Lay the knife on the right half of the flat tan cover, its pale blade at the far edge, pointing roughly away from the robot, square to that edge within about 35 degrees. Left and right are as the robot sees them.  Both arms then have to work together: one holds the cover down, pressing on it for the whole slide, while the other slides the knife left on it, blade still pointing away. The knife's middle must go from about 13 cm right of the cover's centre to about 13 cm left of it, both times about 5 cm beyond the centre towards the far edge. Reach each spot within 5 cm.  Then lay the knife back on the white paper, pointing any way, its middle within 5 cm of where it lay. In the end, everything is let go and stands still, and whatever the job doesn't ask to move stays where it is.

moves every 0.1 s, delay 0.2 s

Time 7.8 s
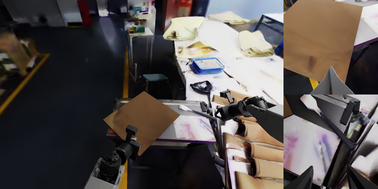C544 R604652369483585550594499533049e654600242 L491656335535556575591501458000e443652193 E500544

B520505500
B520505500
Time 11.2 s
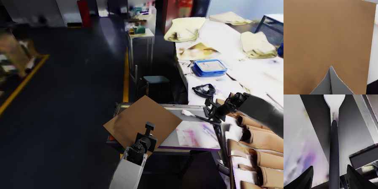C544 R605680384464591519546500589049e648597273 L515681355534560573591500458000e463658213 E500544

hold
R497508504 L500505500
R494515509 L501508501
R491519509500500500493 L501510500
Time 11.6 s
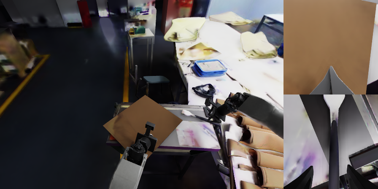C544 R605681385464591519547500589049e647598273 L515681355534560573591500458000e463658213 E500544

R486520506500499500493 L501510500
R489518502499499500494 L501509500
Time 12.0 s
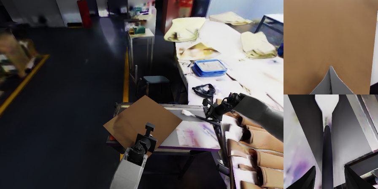C544 R603685389463591520547499588042e643600277 L515684355534559573591500458000e463658213 E500544

R498509497499500499482 L501511500
R499507497499500499469 L501510500
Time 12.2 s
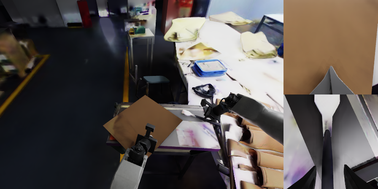C544 R602687389463591520547500588036e642601278 L515685355534559573591500458000e463658213 E500544

R499506498500500500479 L501511499
R498505498500500500484 L501512498
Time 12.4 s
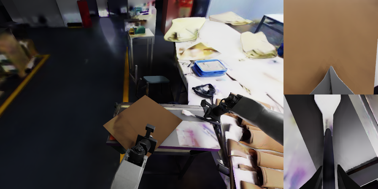C544 R602687389463591520547500588019e642601278 L516686356534559573591500458000e464658213 E500544

R499506497499499499484 L500513497
R499496497499500500484 L500511497
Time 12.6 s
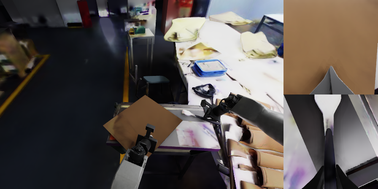C544 R602687389463591520547499588017e642601277 L516686357534558574591500458000e464658213 E500544

R498485498 L499510497
R500475499 L499510496
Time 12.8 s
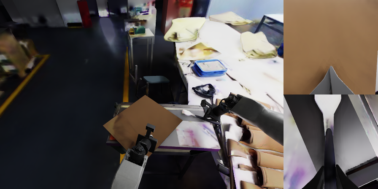C544 R602687389463591520547499588017e642601277 L516686357534557574591500458000e464658213 E500544

R503467501 L499509496
R505474505 L499510496
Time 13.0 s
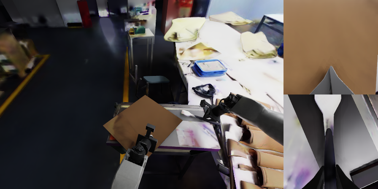C544 R601686387464591519547501588017e643600277 L516686357534557574591500458000e464658213 E500544

R504486506 L499509496
R501496502 L499509497
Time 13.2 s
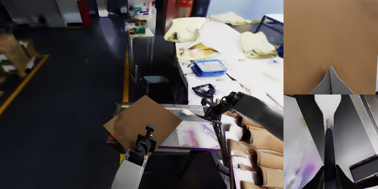C544 R601680387464591519547500588017e645598276 L516686357534557574591500458000e464658213 E500544

L499508497
L499507497
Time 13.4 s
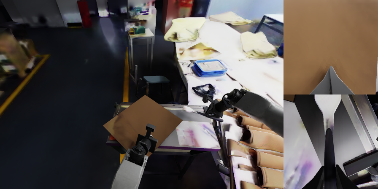C544 R602678389464591520547499588017e645597276 L516686357534557574591500458000e464658213 E500544

L500507497
L500506498
L500506498
L500506497
L500506497
L500506498
L500506498
L500506498
L500506497
L500506497
R487501503500502500490 L500508498
R475502507500504500490 L500509498
R458501511501505500490 L500510497
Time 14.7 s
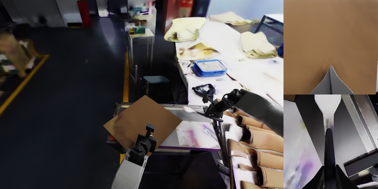C544 R602678388464591520548500588017e645597276 L516687357534557574591501458000e464658213 E500544

R444502512500506501490 L500512498
R435503512500507501490 L500513497
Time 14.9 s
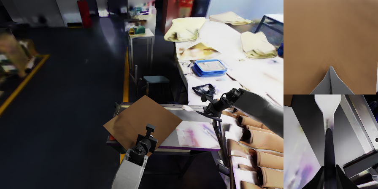C544 R599677390466592522552499585017e644598278 L516687357534557574591501458000e464658213 E500544

R433503513500507500490 L499514497
R433503512500507501490 L499514496497501501500
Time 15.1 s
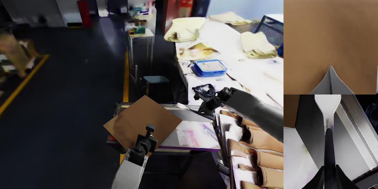C544 R588677393467591524557499582017e639601280 L516687357534557575591501458000e464658213 E500544

R432503513500508501490 L499513496497500501500
R433504513500508501490 L499513496497500501500
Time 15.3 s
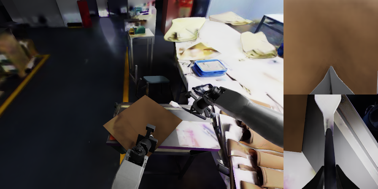C544 R576677396469591526562499579017e633604284 L516687358534556575591501458000e464658213 E500544

R432505512500508501490 L500513496497500501500
R434505512499507501490 L499513496497500501500
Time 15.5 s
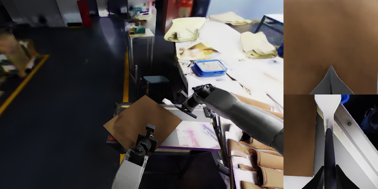C544 R564676400470591528567499574017e625608287 L516687358534556575591501458000e464658213 E500544

R435505511499506501490 L499513496497500501500
R443507510500503500490 L499513496497500501500
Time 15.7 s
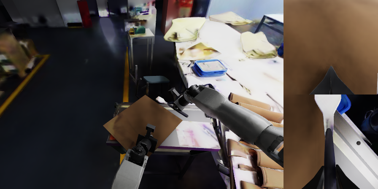C544 R552677403472591530571499570017e616612290 L516687358534556575591501458000e464658213 E500544

R452507510 L499513496497500501500
R470511510e474496513 L499513496497500501500
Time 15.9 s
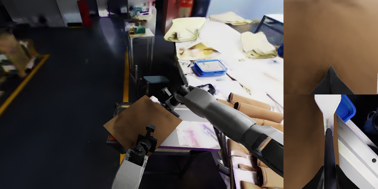C544 R540679404472591530574500567017e607614293 L516687358534556575591501458000e464658213 E500544

R485516507e484495510 L499513496497500501500
R498513505 L499513496497500501500
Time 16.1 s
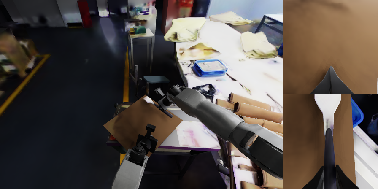C544 R531681405472591530574501567017e600614296 L517687358534556575591501458000e464658213 E500544

R503509506 L499513496497500501500
R502507504501500499514 L499513496497500501500
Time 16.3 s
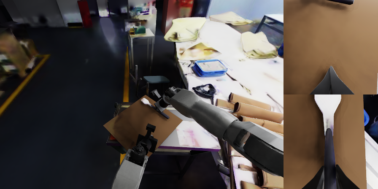C544 R528685406472591529574501567017e597613298 L517687358534556575591500458000e464658213 E500544

R501508502 L499513496497500501500
R500508501 L499513496497500501500
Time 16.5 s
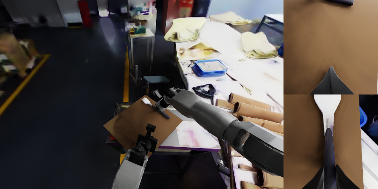C544 R529686407472591530574501567017e597613298 L517687358534556575591500458000e464658213 E500544

R499508500500500500491e501495504 L498513496497500501500
R499508500500500500490e501494505 L498513496497500501500
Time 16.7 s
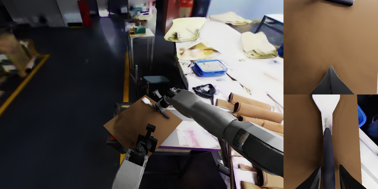C544 R530687407472591530574500567028e596613298 L517687358534556575591500458000e464658213 E500544

R500508501501500499495 L499513496497500501500
R502508500 L499513496497500501500
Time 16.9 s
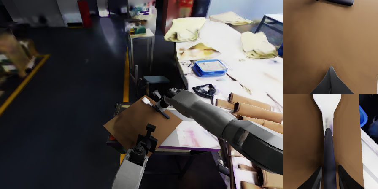C544 R529687407471591530574502567021e596612299 L517687358534556575591500458000e464658213 E500544

R502507500 L499512496
R502507499 L499513496497501501500
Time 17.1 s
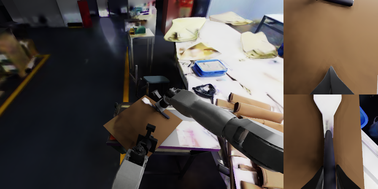C544 R529687408471591530574502567018e596611299 L517687358534556575591500458000e464658214 E500544

R502507499 L499513496
R502507499 L498513496
R502507499 L498513496
R502507499 L498513496
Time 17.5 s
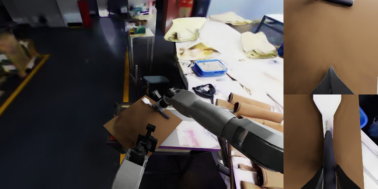C544 R529687408471591530575501567019e596611299 L517687358534556575591501458000e464658214 E500544

R502506499 L498513496
R502506499 L498513496
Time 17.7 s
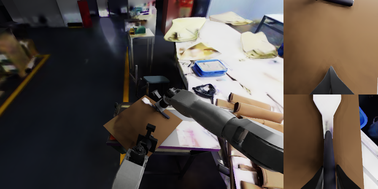C544 R529687408471591531575501567019e596611299 L517687358534556575591501458000e464658214 E500544

R502505499 L498513496
R502506499 L498513496
R502506498 L498513496
R502505498 L498513496
R503505499 L498513496
R502506498 L498513495
R502506498 L498513496
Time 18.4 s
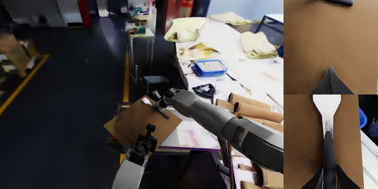C544 R529687408471591531575501567019e596611299 L517687358534556575591501458000e464658214 E500544

R502498498 L498513496
R500490497 L498513496
R496492494 L498513496
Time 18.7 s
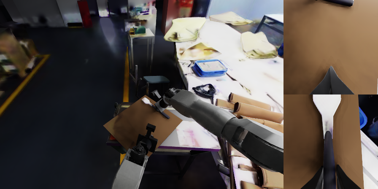C544 R529687408472591531575501567019e596611299 L517687358534556575591501458000e464658214 E500544

R493495493 L498513495
R486497491e503498502 L498513495
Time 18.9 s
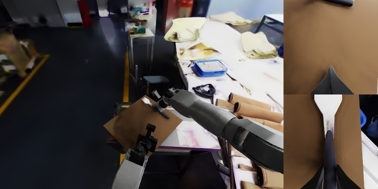C544 R528686407473591531575499567019e597611299 L517687358534556575591501458000e464658214 E500544

R479499486e501498502 L498513496
R475497485 L498513496
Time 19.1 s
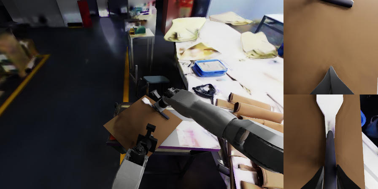C544 R528686406474591532575498566019e597611299 L517687358534556575591501458000e464658214 E500544

R470495483 L498513496
R467498480 L498513495
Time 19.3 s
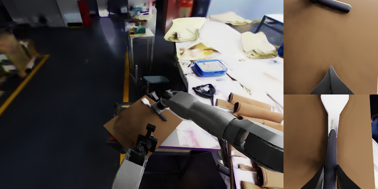C544 R525686404474591532575498566019e598611299 L517687358534556575591501458000e464658214 E500544

R464500477498498502500 L498513496
R464500477498498502500e493502501 L498513496
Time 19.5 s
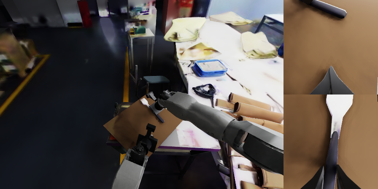C544 R520685402475591533576497565019e597612298 L517687358534556575591501458000e464658214 E500544

R464500476e494500503 L498513495
R464499477498498502500 L498513495
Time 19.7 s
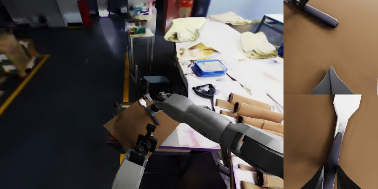C544 R515685398475591533576497565019e596614297 L517687358534556575591501458000e464658214 E500544

R463499477 L498513496
R463500476 L498513496
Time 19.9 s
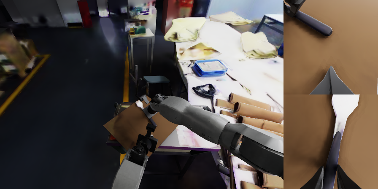C544 R510685395475591533576497565020e594614298 L517687358534556575591501458000e464658214 E500544

R463500475498499502500e490501503 L498513495
R464501475498499502500e491497505 L498513495
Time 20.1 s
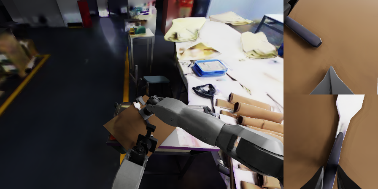C544 R504685392475591534576496565020e592615297 L517687358534556575591501458000e464658214 E500544

R463499474497497503500 L498513495
R462500474497498502500 L498513496
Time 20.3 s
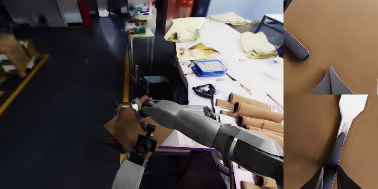C544 R499685389476591535576496564020e590616297 L517687358534556575591501458000e464658214 E500544

R463501475498498502500 L498513496
R463501474498498502500e487498505 L498513495
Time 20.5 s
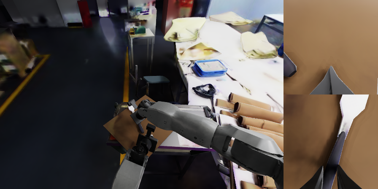C544 R493685385475591534576497565020e588616298 L517687358534556575591501458000e464658214 E500544

R464501474498498502500e488494507 L498513495
R467499476497498502500 L498513496
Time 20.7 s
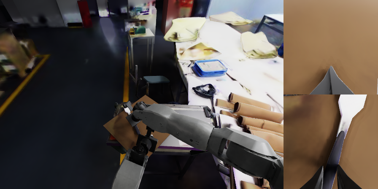C544 R487685381475591534576496565020e585617297 L517687358534556575591501458000e464658214 E500544

R468498478498498502500 L498513496
R474499482498498502500e489494506 L498513495
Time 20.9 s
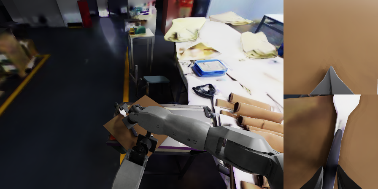C544 R482685377475591533576497565020e583616299 L517687358534556575591501458000e464658214 E500544

R479499485498499502500e493488510 L498513495
R487497491498498501500 L498513495
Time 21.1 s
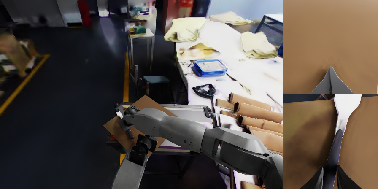C544 R477685374475591534576497565020e581616299 L517687358534556575591501458000e464658214 E500544

R491497496 L498513495
R494498497 L498513495
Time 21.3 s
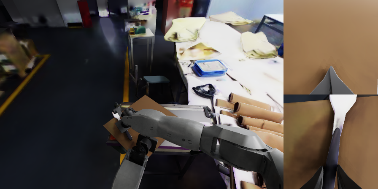C544 R474686372474591533576498565020e580614300 L517687358534556575591501458000e464658214 E500544

R496498498 L498513495
R496497498 L498513495
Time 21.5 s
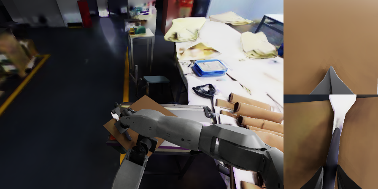C544 R473686371474591532575498566020e579614301 L517687358534556575591501458000e464658214 E500544

R496498498 L498513495
R497499498 L498513495
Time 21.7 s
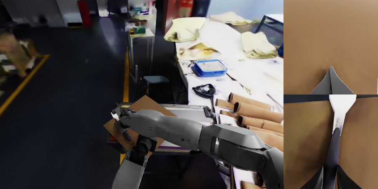C544 R473686371474591532575498566020e579614301 L517687358534556575591501458000e464658214 E500544

R498499499 L498513495
L498513495
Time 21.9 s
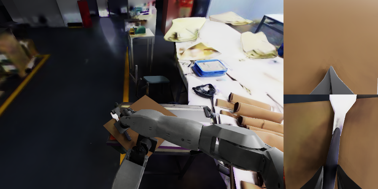C544 R473686371474591532575499566020e579614301 L517687358534556575591501458000e464658214 E500544

L498513495
L498513495
